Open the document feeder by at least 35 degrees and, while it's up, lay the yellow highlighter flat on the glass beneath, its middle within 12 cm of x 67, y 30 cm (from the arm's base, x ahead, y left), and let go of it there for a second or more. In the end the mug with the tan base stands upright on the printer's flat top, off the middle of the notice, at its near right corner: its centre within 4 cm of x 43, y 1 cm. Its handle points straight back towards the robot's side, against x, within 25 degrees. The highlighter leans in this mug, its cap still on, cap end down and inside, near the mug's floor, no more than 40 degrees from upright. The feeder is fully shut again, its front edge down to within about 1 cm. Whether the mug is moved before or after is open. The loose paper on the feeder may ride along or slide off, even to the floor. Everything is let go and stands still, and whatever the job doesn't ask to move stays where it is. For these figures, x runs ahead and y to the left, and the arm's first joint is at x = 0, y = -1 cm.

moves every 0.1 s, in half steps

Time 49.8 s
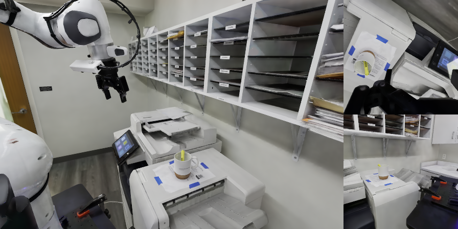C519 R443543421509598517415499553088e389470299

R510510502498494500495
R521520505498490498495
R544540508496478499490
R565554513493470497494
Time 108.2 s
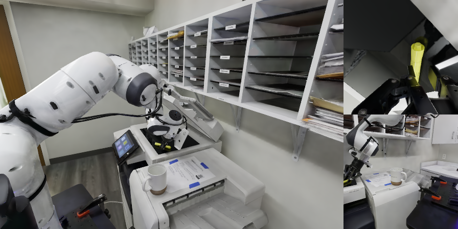C519 R487638501482581556457544421029e464514385

R504482487
R501464480497500496500
R498448472495502495500
R484448476486508486500
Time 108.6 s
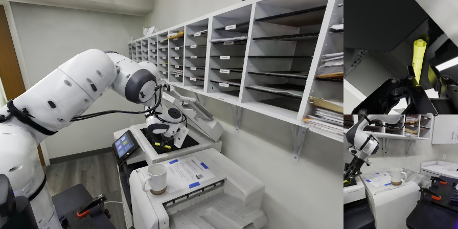C519 R487634500484582556458545421029e461510385

R471456482477514479500
R452470493469518470500
R438476505466520465500
R437480511466522461505
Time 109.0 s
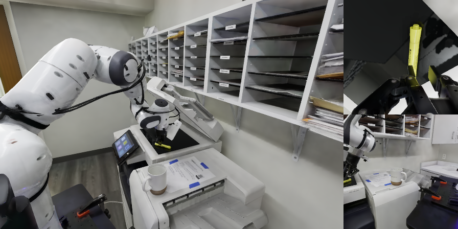C519 R480631500499590543458539418029e444503392

R443482512468524460505
R459486512465522467507
R473492510458518476500
R499500506467514485500
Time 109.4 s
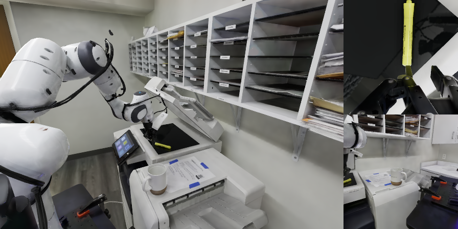C519 R470627503517595526457531415036e419502399

R516504516466510491500
R521512519465508493500
R522514523465508495500
R514512528467506497500
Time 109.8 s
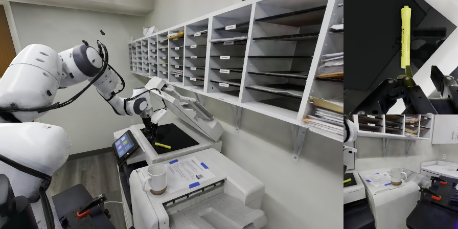C519 R471626503521597510455518413036e414507402

R505512532469506496500
R502512530469504496500
R502514528473504496500
R506514525477504497500
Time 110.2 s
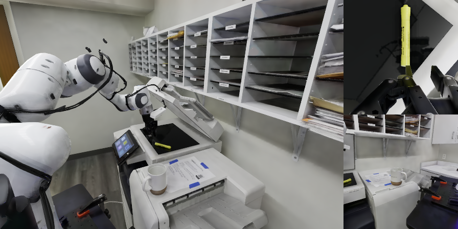C519 R469625506522598496454507411036e415515405

R507516523477504497500
R511514519484502498500
R511514517490502498500
R510514511494502499500
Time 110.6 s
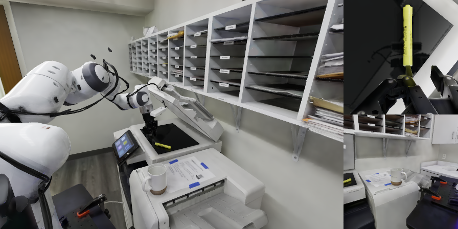C519 R470626508523597490454502411036e417522408

R507512505
R505510503
R504508501
R503506506
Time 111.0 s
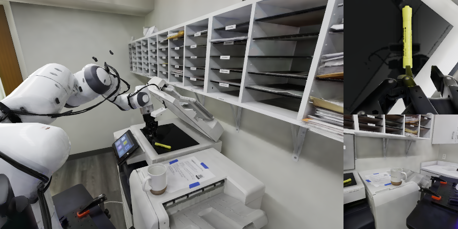C519 R470627508523597488453500412036e418524408

R501502508
R499498508
R497496507
R496496503
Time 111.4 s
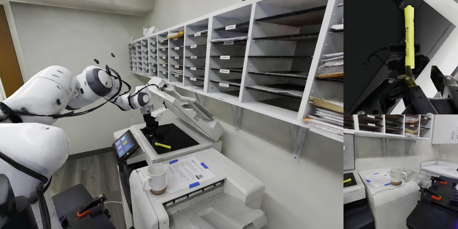C519 R471627509523597488453500412036e418526408

hold
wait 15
R502506502
R505516503500496500500
R511534506
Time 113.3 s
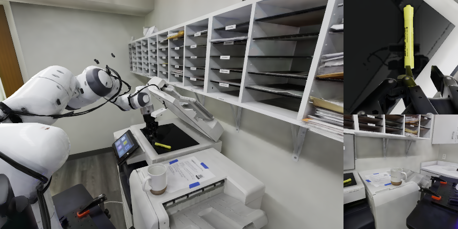C519 R470628508522597487453499412036e419527409

R517546508502494500500
R524552511502492500500
R522546515502492498500
R521540517502492498500
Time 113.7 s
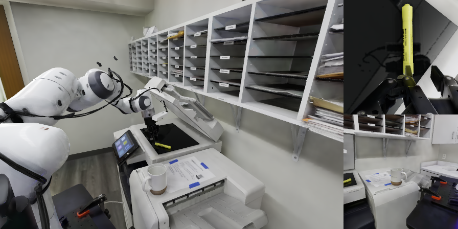C519 R472633507522597486452498412036e420529409

R517534522504490497500
R516530524504490497500
R515530522504490497500
R517530522504490497500
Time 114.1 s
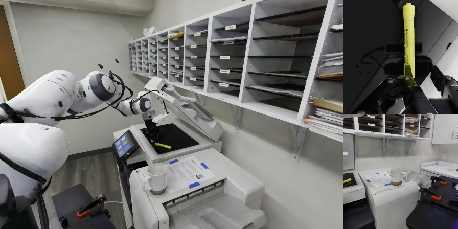C519 R473637507522597487453499412036e420531409

R517524522504492497500
R515524522502492498500
R515528518502492500500
R513526516502492500500
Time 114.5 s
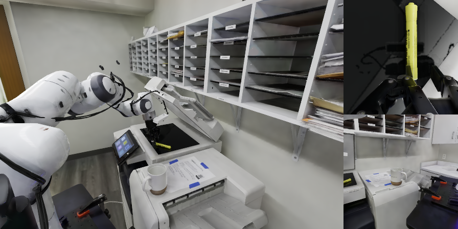C519 R473637507522597488453500412036e421532409

R512524514502492500500
R510524513500492500500
R510524513500492498500
R510522513500492498500
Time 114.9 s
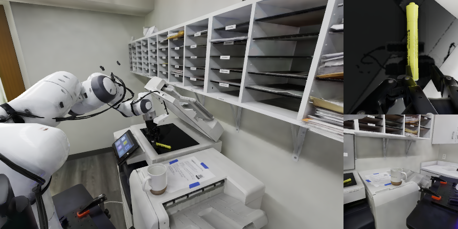C519 R474638508522597488453500412036e421533409

R508522513500492498500
R508518513502494500500
R504506516
R503494518504496499465
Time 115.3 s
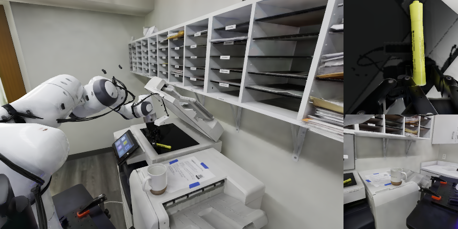C519 R475641508523597487455499411036e422536409

R500494512502498500465
R499494508502500500468
R497494505500500500478
R498494500500500500483
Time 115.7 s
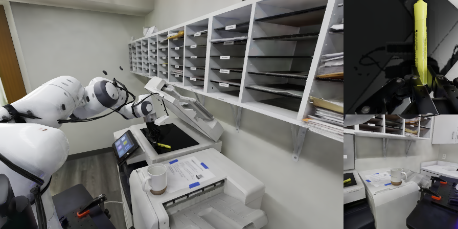C519 R475641509523597489457500410018e423537409

R498496498500502500483
R499496496500502500483
R499496496
R499496496
R499496496
R499496496
R499496496
R499496496
R499496496
R499498496
R499498496
R499498494
R497500496
R497500496
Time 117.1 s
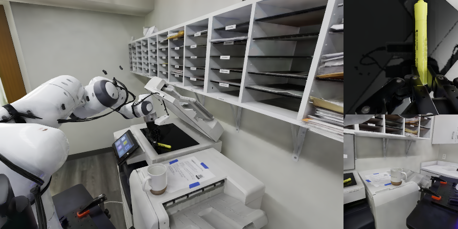C519 R475640509523597489456500410018e423537409

hold
hold
hold
hold
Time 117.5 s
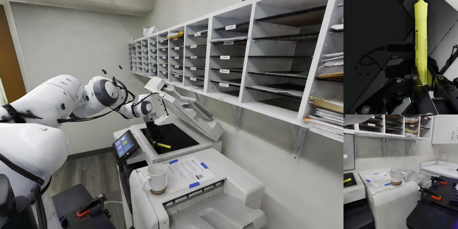C519 R475640509523597489456500410018e422536409

hold
hold
hold
hold
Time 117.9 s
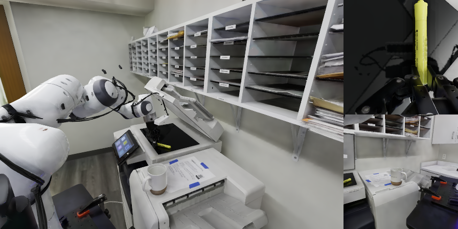C519 R475640509523597489456500410018e422536409

R496490501
R492480497
R478454487501500504490
R466432477503500506490
R448410451508502511490
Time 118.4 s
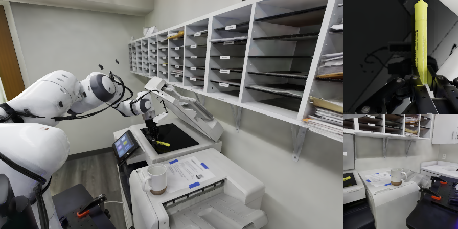C519 R473635509523597491455502411018e420529408

R433398427513504518490
R417392401518506526490
R408390382519506532490
R427426389510502527490
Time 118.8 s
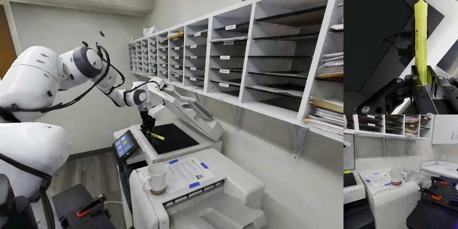C519 R464618503515599501451508413018e414505401

R439442372510502529490
R447444376519502530490
R467442386523502533490
R484438391525502533490
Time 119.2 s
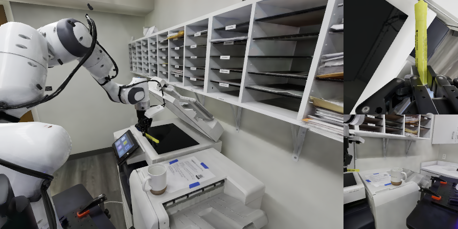C519 R459611486501600507445507417018e414487388

R500438401525500533490
R511440407527500530490
R516442415526500528490
R518444418526500528490
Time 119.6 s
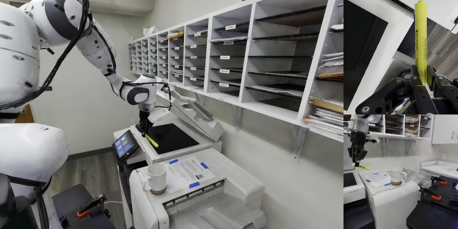C519 R461605471486597518440506420018e421476375

R511454448521498519490
R513454450521498519490
R513452450521498521490
R516450441524500527490
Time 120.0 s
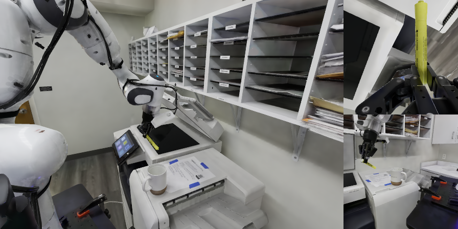C519 R464601460477593527436507423018e424471365

R514454458519498521490
R517450453521498521490
R517446451522498523490
R520442441524498527490
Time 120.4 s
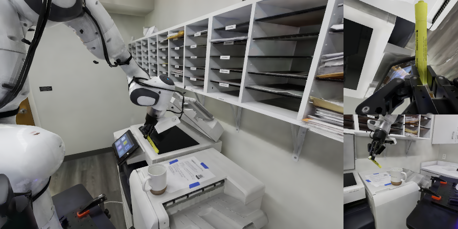C519 R467597451467588535433504426018e427468357

R518450457521496519490
R524446454523498521490
R523444452524498523490
R528442441524500527490
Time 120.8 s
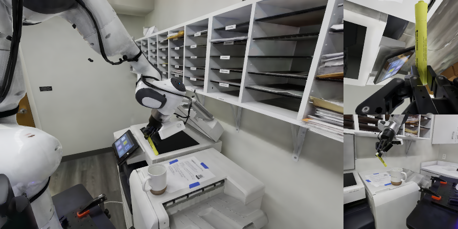C519 R470592441458580542430501428018e429466351

R526452460521498519490
R526460454520498515490
R520468457518496512490
R518472455518496512490
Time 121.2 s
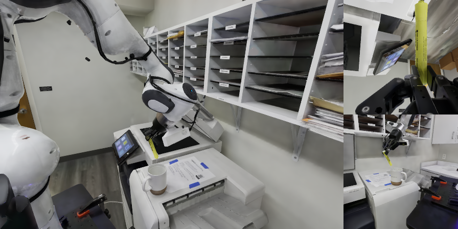C519 R472589431451573547429498430018e430465346

R518474461515496508490
R518478469515496504490
R515482478512496500490
R513486482510496499490
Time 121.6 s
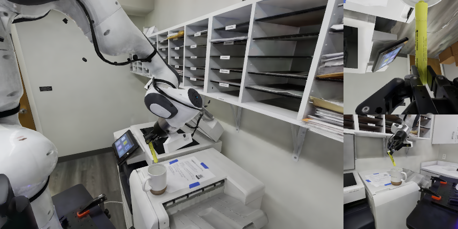C519 R473590425449570550428497430018e431464344

R512486486510494499490
R514486488510494499490
R515484490510494499490
R517484489508494499490
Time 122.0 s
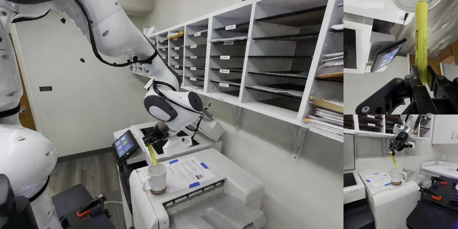C519 R473591422449570550428497430018e431464343

R517484491508494497490
R517484491508494497490
R516482496508494497490
R516480500508494497490
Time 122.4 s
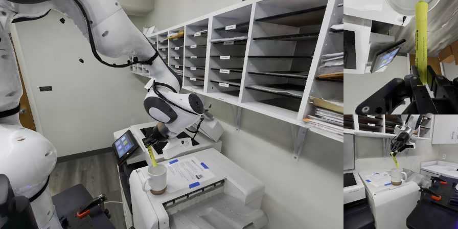C519 R472592420449569550428497431018e431464343

R516480502508494497490
R517478504508494497490
R519478503507494495490
R517480504508494497490
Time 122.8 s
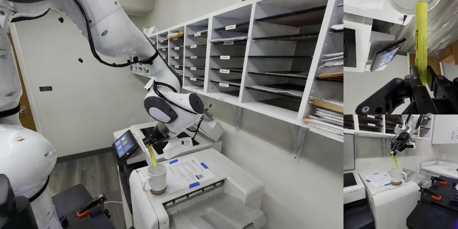C519 R473590420449569551429499430018e431464342

R515486504504496497490
R510494502
R506500501
R502504500
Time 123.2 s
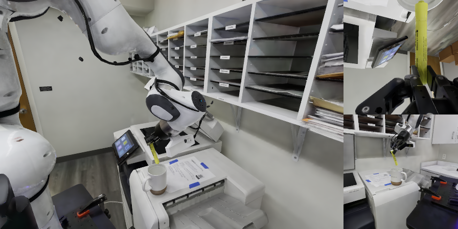C519 R475588420449568552429501429018e431464341

R500506500
R500506500
R500506502
R500506502
R500506502
